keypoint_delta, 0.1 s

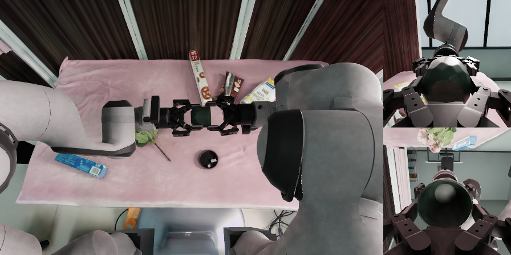R 38 639 326, -100 -1 -3, 3 0 -100, 85. L 7 646 325, 100 0 2, 2 1 -100, 68. Camera 857, -3 91 40, 100 3 0

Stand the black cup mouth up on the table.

R500506500501504503498504503 L500500500499499540501500460
